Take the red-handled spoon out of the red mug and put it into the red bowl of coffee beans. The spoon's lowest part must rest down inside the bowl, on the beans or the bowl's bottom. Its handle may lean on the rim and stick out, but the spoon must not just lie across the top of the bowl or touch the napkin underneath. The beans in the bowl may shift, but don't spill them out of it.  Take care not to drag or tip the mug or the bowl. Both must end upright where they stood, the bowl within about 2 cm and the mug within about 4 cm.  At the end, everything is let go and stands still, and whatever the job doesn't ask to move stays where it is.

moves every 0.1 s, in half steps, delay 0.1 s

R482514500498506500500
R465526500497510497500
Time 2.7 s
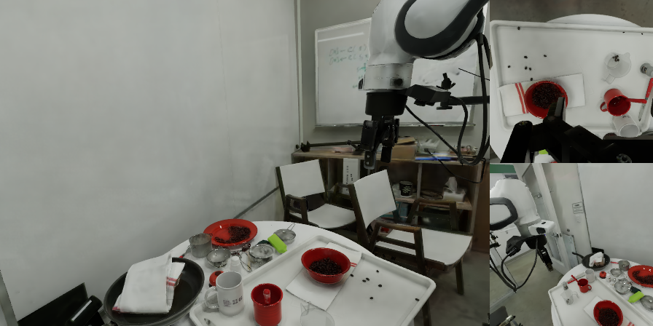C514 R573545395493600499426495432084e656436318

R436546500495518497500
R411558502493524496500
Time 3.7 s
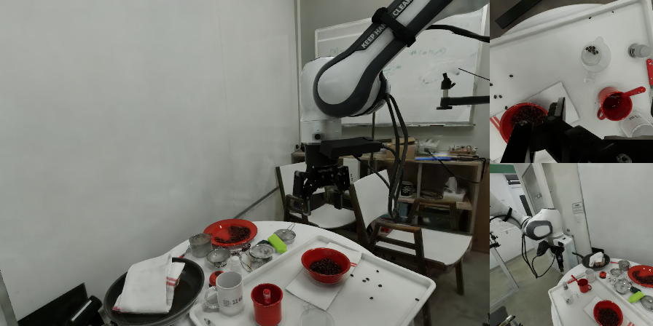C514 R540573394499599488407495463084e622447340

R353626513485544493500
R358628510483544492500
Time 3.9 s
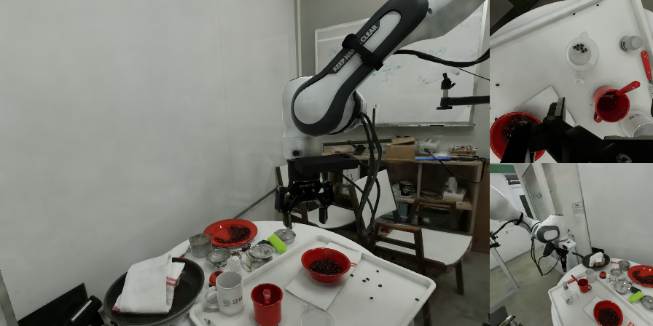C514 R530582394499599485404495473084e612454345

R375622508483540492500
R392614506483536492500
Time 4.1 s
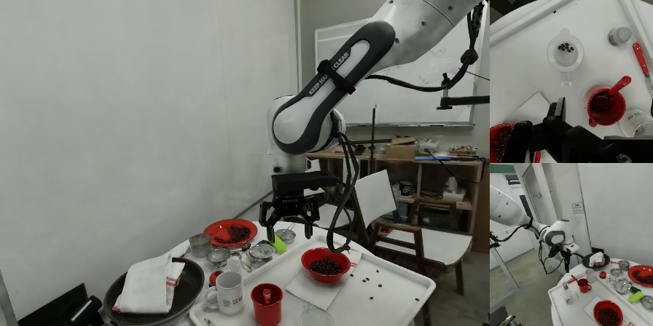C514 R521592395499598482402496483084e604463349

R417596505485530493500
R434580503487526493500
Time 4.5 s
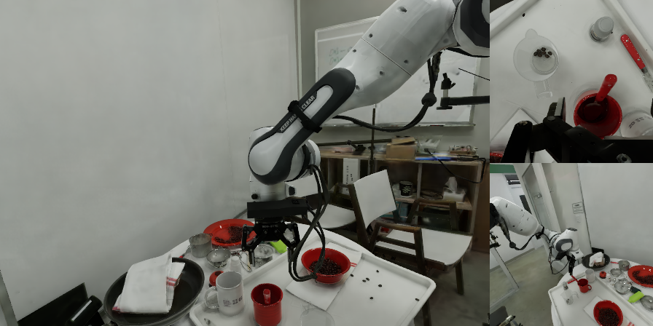C514 R510609396499597477400499498084e594479355

R476526499493512496500
R484510496494508499500
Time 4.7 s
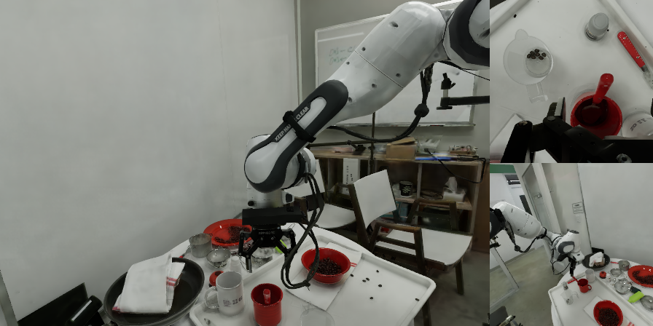C514 R509612396499597476400500501084e592483356

R487498495494506499500
R491492494496504499500
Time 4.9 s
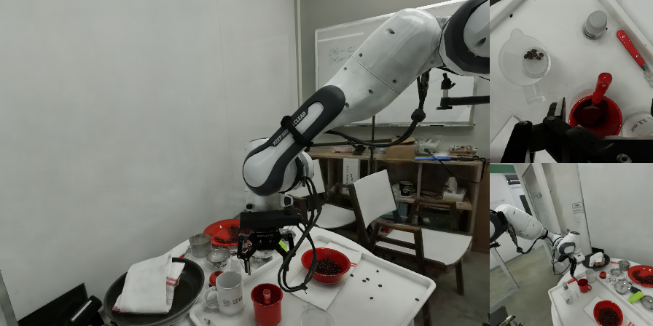C514 R508613396499597476400499502084e592484356

R493492494496504499500
R495494493494504499500
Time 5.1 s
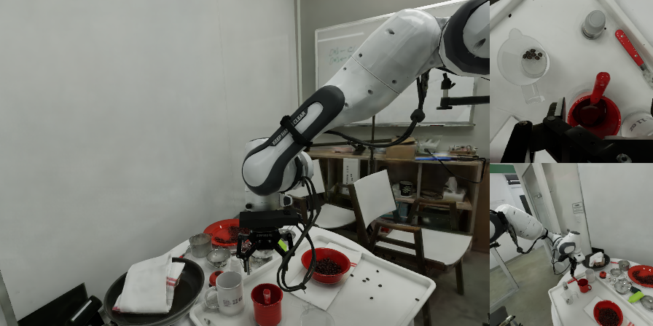C514 R508613396499597476400499502084e592484356

R497496493
R497498495
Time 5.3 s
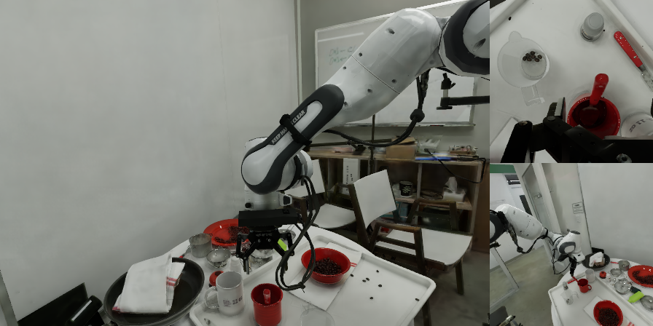C514 R507612396499597475400500503084e592484356

hold
hold
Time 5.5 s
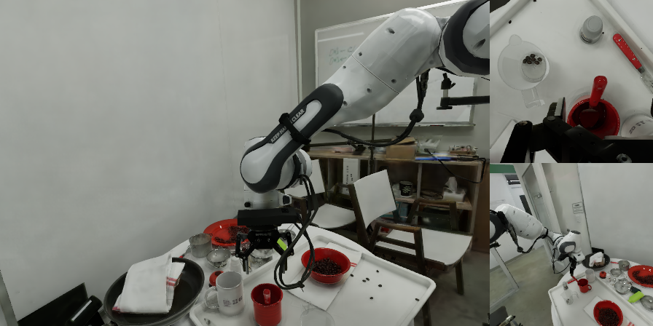C514 R507612395499596474400500504084e591485356

hold
hold
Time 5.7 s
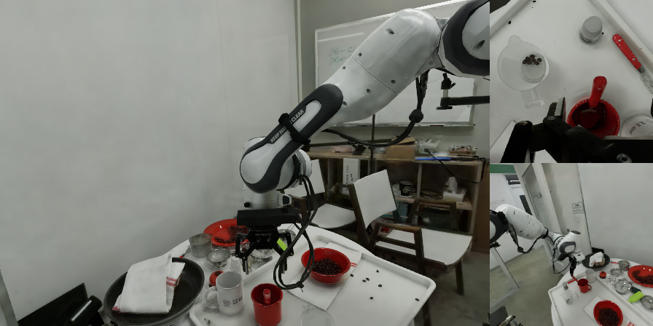C514 R507612395499596473400500504084e591485356

hold
hold
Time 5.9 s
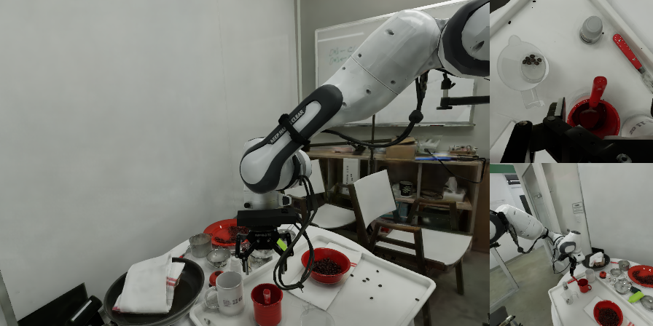C514 R507612395499596473400500504084e591485356

hold
R502518500502500500489
R502536498502498500489
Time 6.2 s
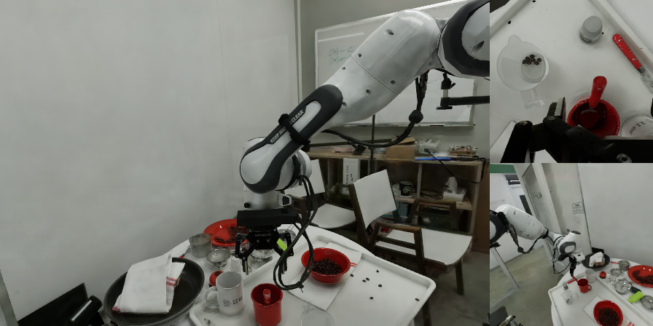C514 R507612395499596473400500504082e591485356

R503554495502498500481
R499566494502496500489
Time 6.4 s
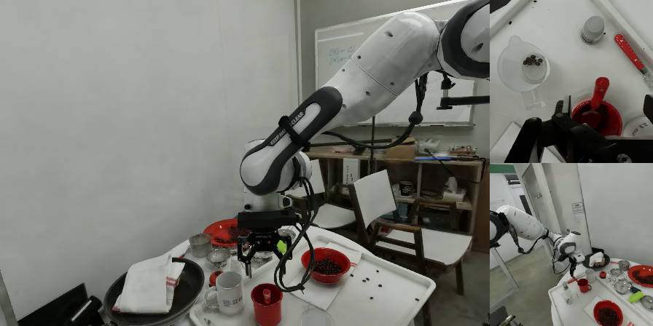C514 R508614395500596473400501504072e591486356

R493564494503496503483
R489558495503496505492
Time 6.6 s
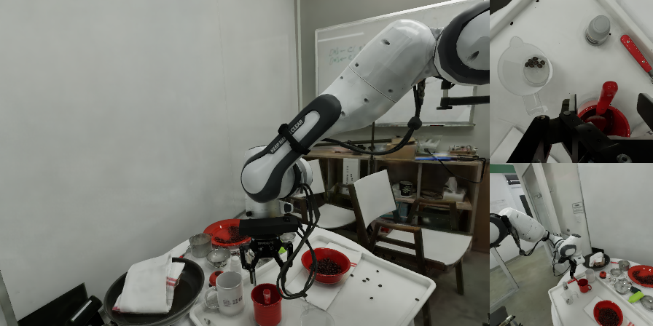C514 R509618394501596472400502504062e590488357

R488546497505496505489
R488534499505496505500
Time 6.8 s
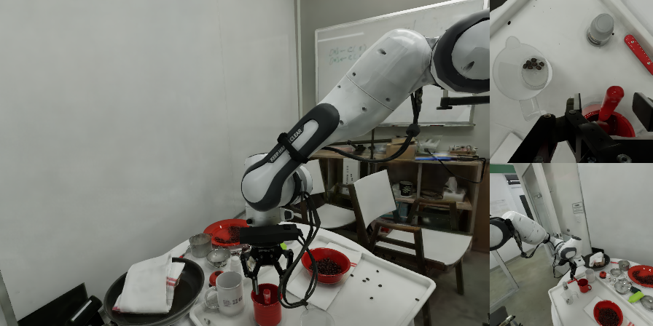C514 R509623393502596472400503504053e589491357

R487522503505496505500
R487512503505496505500
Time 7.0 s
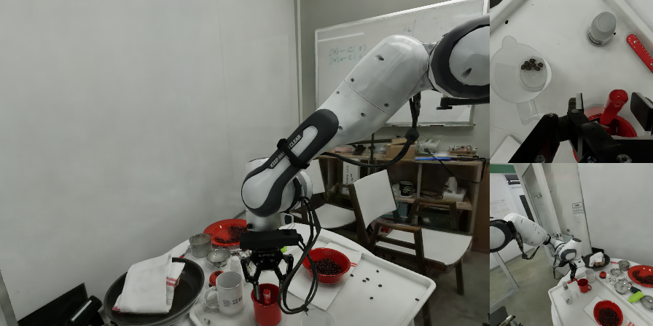C514 R509625392502596472400503503050e589493357

R488506506505496505500
R488504506505496505500
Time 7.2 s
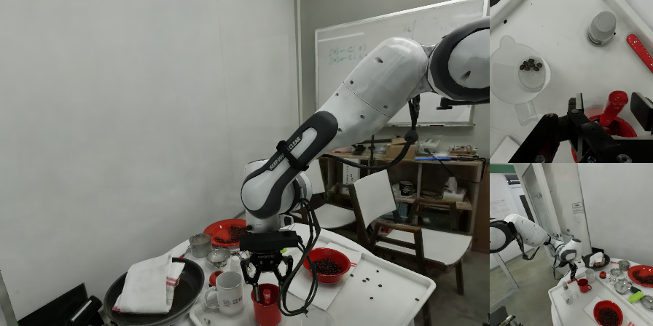C514 R509626392502596472400503503050e589493357

R490504506505496505500
R493504505505496505500
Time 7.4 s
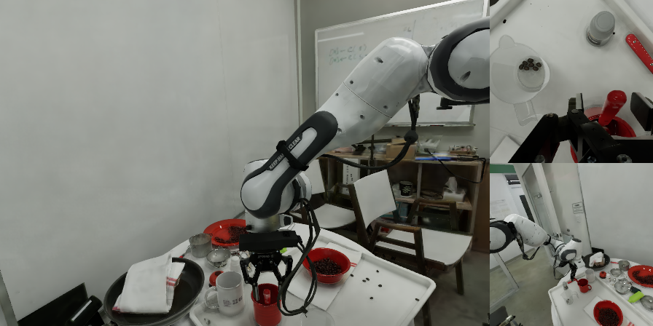C514 R508625392501596472400502503050e588493357

R493506503503496505500
R498504502
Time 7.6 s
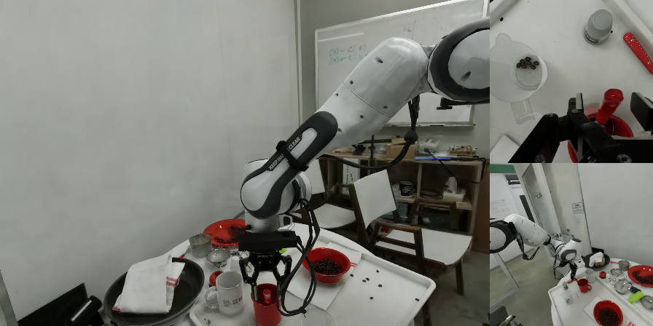C514 R507626393500596473400501503050e588493357

hold
hold
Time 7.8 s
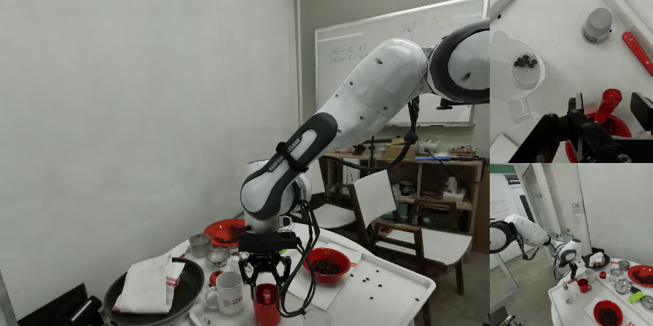C514 R507626393500596474400500502050e588494357

hold
hold
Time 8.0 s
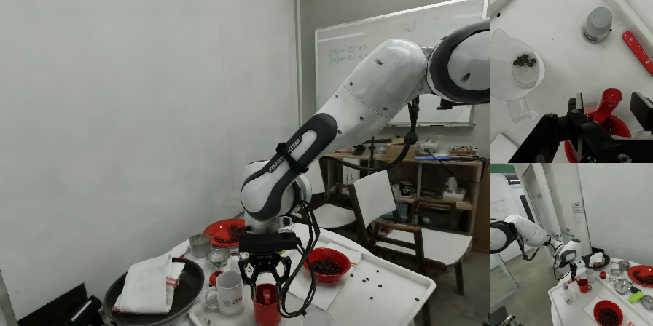C514 R507626393500597474400500501050e588494357

hold
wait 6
R502498500500500500460
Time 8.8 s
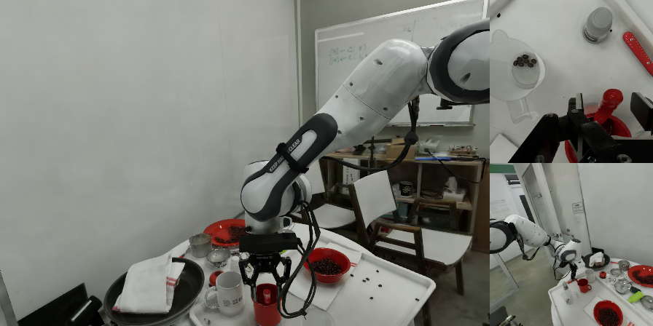C514 R507626393500596474400500502050e588494357

R502498500500500500460
R502496500500500500460
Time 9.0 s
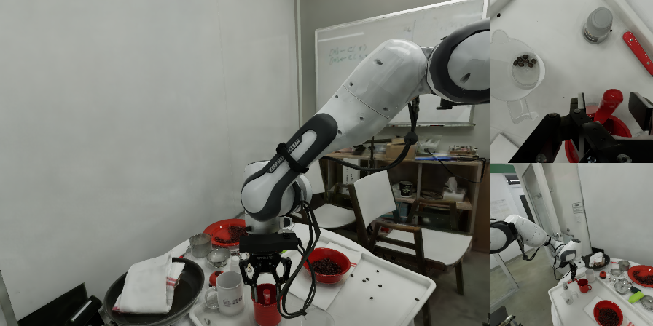C514 R507626393500596474400500502042e588494357

R502496500500500500463
R502496500500500500472
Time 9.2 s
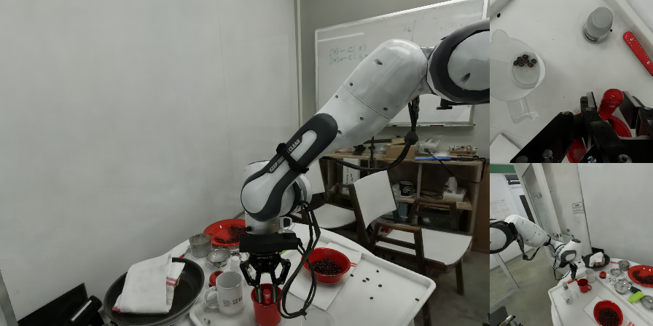C514 R507627393500596474400500502023e588494357

R502496498500500500482
R500496498500500500484
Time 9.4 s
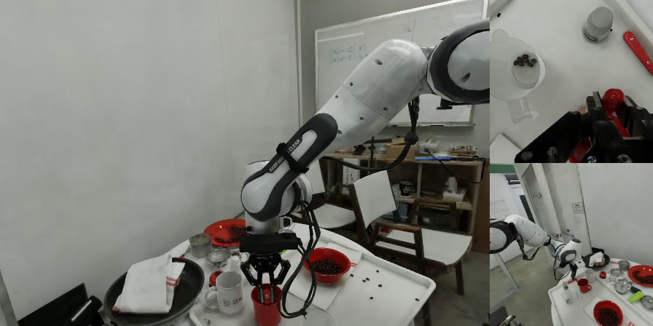C514 R507626393500596474400500502016e588494357

R500498498500500500484
R500498500500500500484
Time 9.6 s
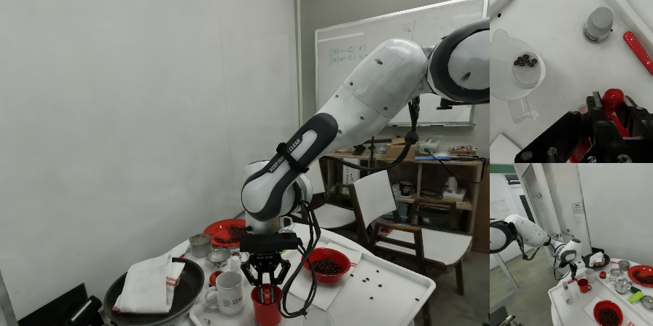C514 R507626393500596474400500502016e588493357

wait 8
R499486496
R500474492
R499454485
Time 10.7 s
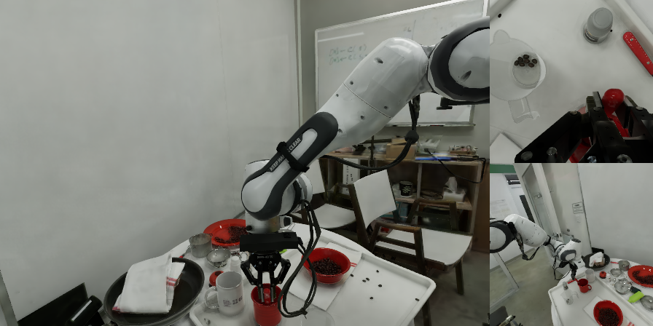C514 R507625393500596474400500502016e589492357

R503438480
R503420476
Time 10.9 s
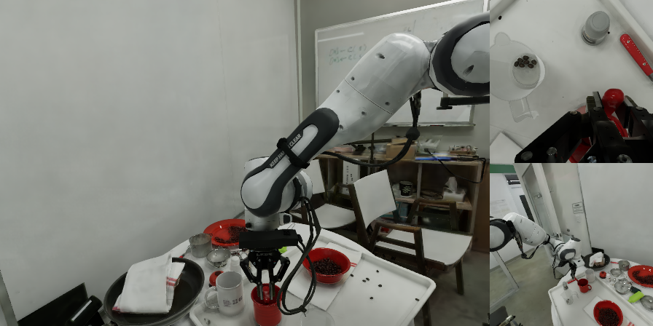C514 R507623392499596474400499501016e589491357

R508406475
R520386484505502495490
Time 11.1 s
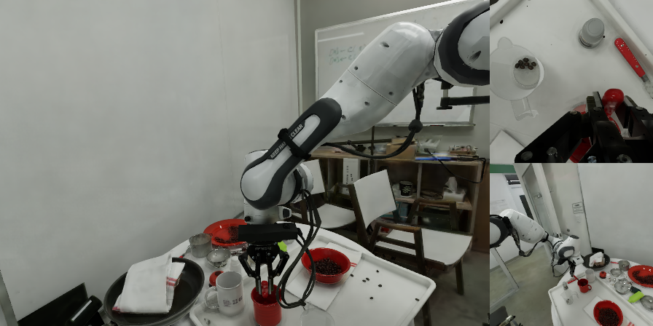C514 R506616391497597474400497501016e591486355

R535372492510502494490
R576394519520504492490
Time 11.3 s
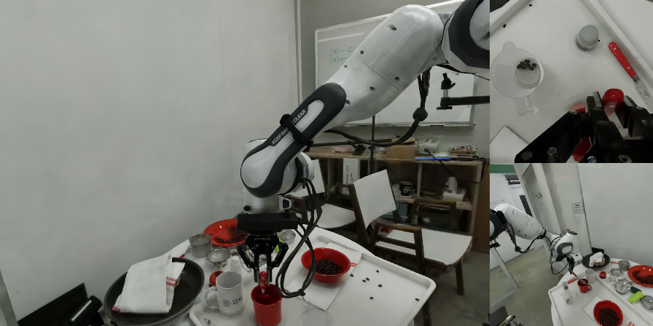C514 R505608391496597475400496500016e593479353

R612420546529504490490
R638468569537504490490
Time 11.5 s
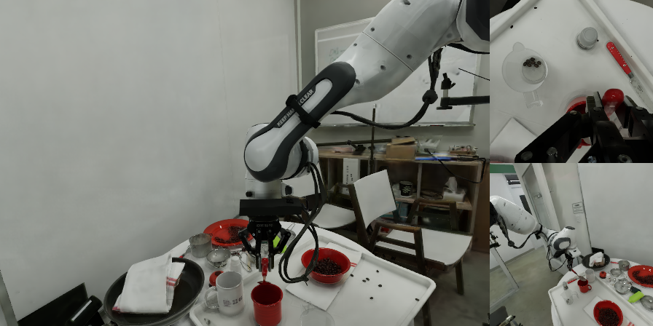C514 R509602392496598479400496500016e595474352

R646504577543504491490
R643534576547504492490
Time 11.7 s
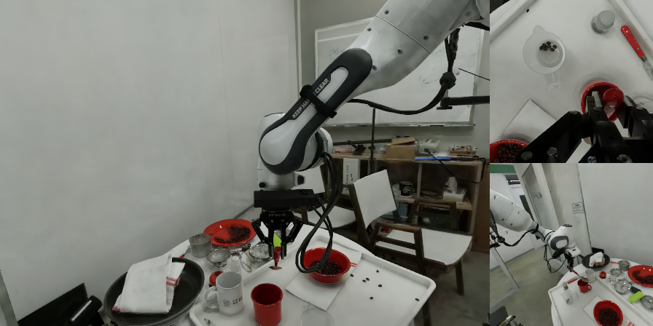C514 R521599400497599490400497501016e600467349

R633548572547504492490
R622558567546504494490
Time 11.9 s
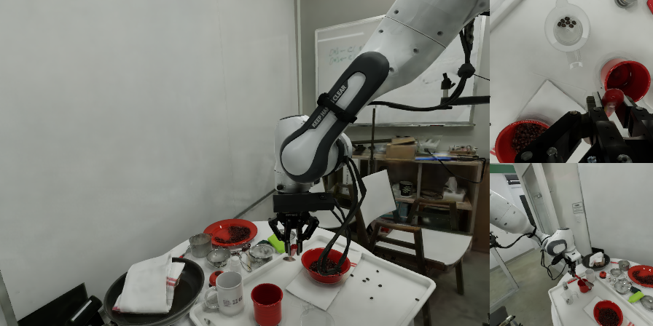C514 R529602405498600498400498501016e601465348

R611562569544502496490
R599564568540502497490
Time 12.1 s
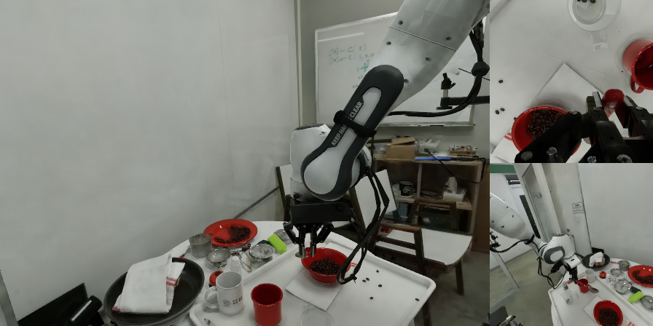C514 R539607410499600509400499501016e601464347

R586568571537502498490
R567568567531502497490
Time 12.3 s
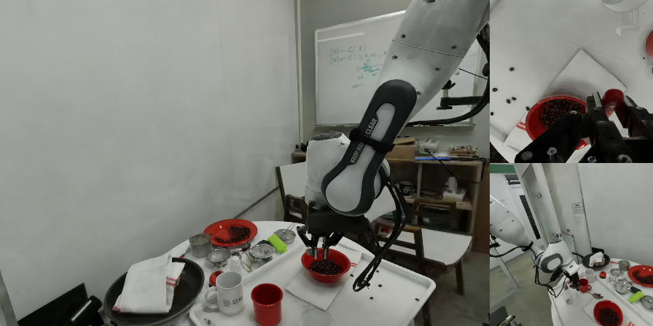C514 R550613416500598520400499502016e600465347

R551566563525500498490
R533558555521500499490
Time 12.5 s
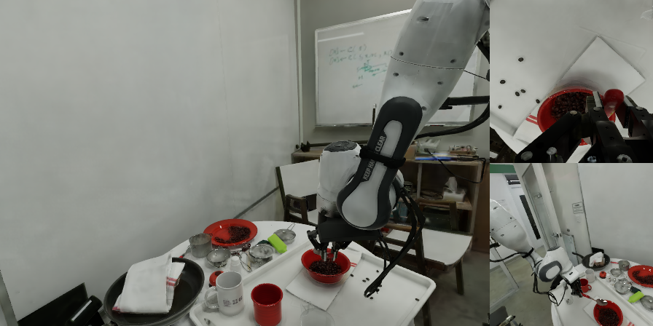C514 R556618420500597526400499502016e598468348

R521550550517500498490
R513542542515500499490
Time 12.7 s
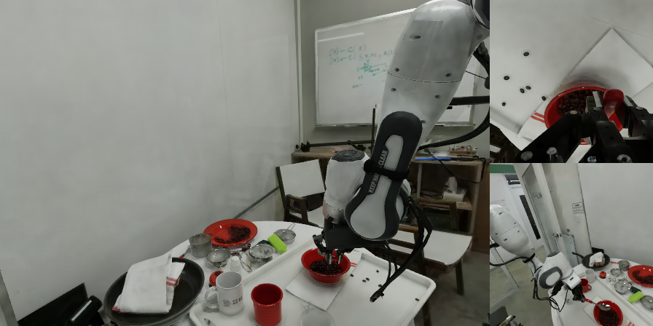C514 R559621422500596528400499502016e596471348

R506536538513500499490
R497524532511500498490
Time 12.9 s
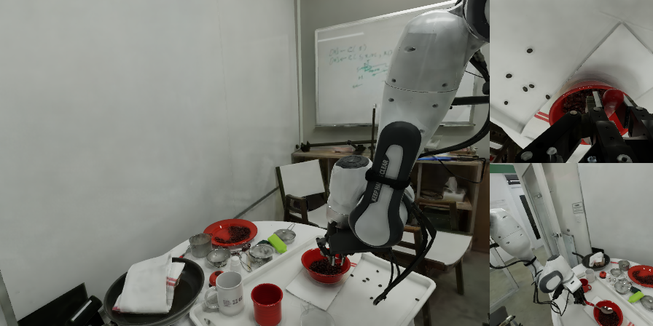C514 R561623423500595531400500502016e595473349

R490516526506500499490
R482508523506500499490
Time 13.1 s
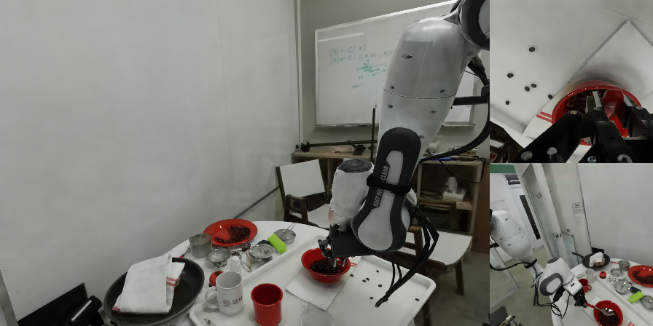C514 R562625424500595532400500502016e594475350

R481506522
R481504522
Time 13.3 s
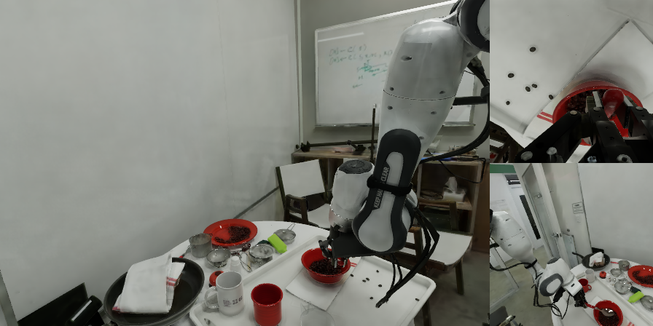C514 R563625424500595532400500502016e594475350

R481506522
R483506519
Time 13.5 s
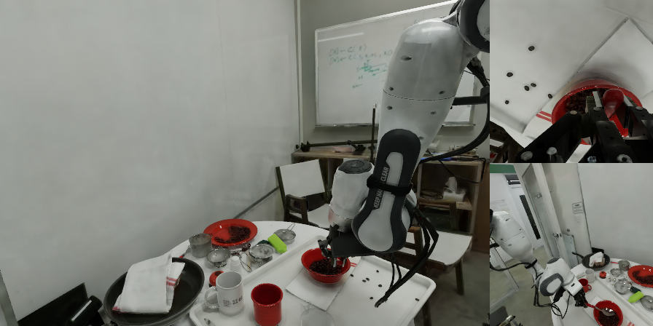C514 R562625425500595532400499502016e593475350

R489508512
R493506505
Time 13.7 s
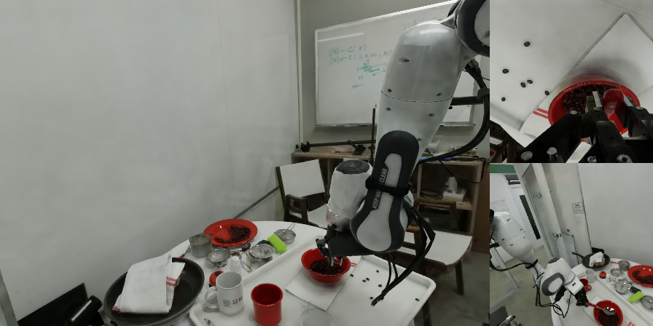C514 R560625427500594534400499502016e593477350

R498504502
hold
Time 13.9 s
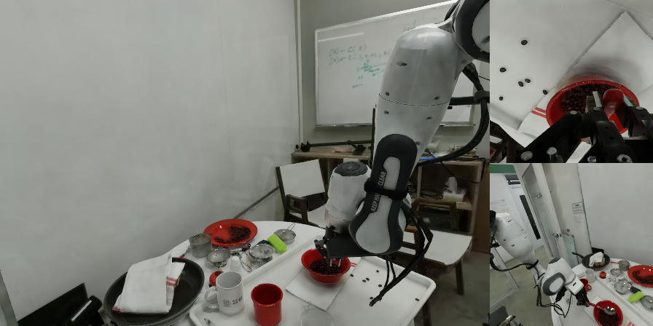C514 R560626427500594534400500502016e592477350

hold
R504496499
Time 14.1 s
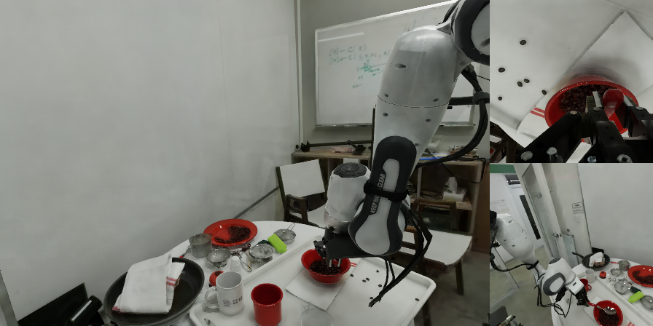C514 R560626427501594535400500502016e591478349

R502496498
R503496497
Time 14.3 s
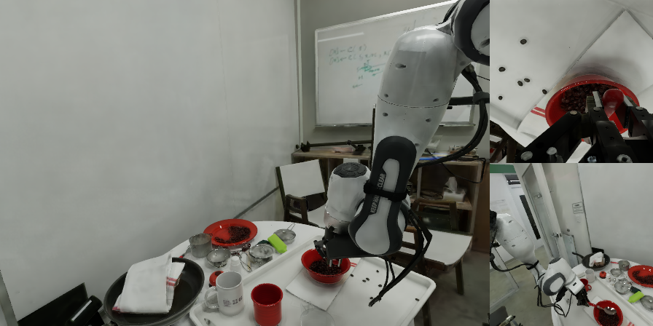C514 R560626427501594535400500502016e591478349

R501496496
R501496496
R501496496
R501496496
R502514498
R504530501
R505548503
R505564507
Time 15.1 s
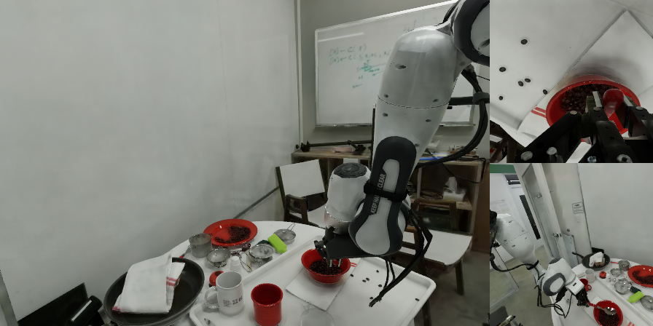C514 R560627427501594534400500502016e591479350

R497566512
R493562515
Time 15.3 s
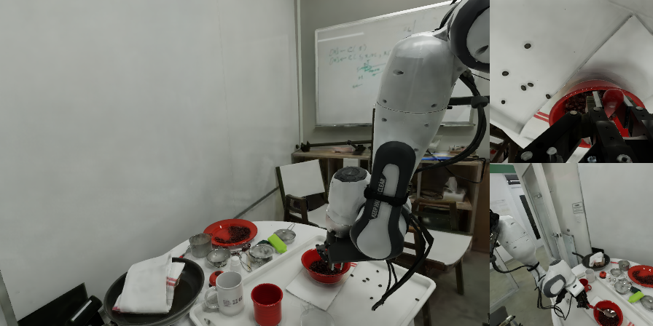C514 R562630427502594534400502502016e590480350

R490552516
R489542514
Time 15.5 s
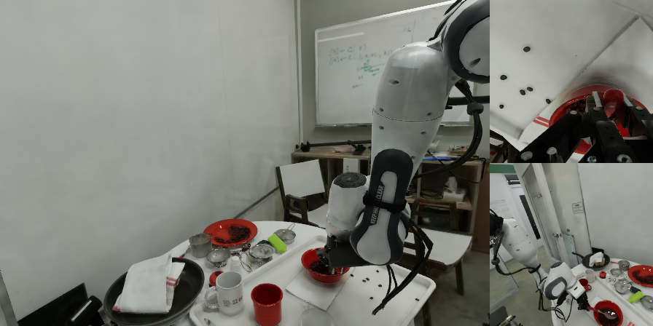C514 R562634427503594534400502502016e590483351

R489530512
R488522508
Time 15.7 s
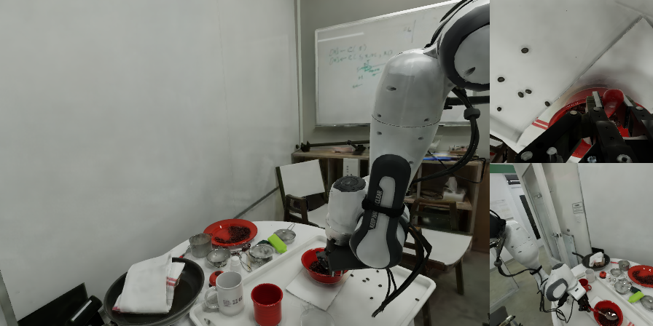C514 R562636428503594534400502502016e589485352

R488518506
R491516504
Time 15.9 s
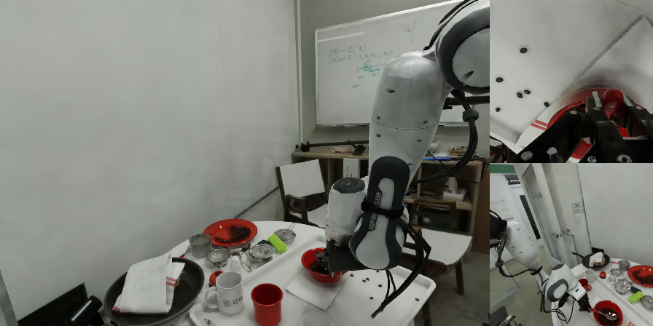C514 R562636428503594534400502502016e589486352

R491516504
R493516505
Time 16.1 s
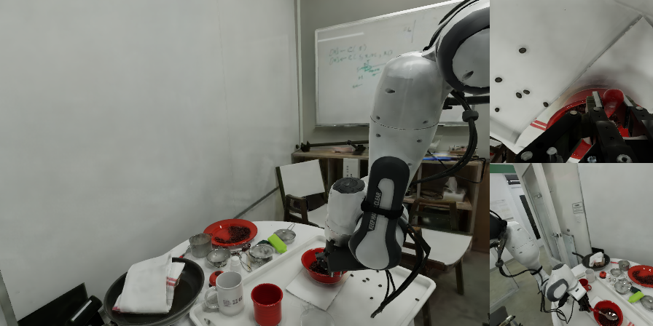C514 R561636428502594534400502501016e589486353

R495514505
R497510505
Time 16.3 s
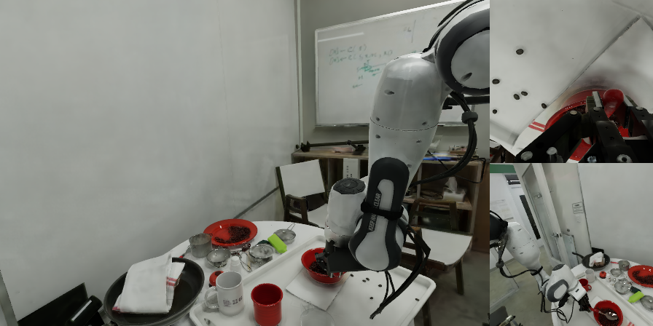C514 R561638429501594534400501502016e589487354

R497506503
hold
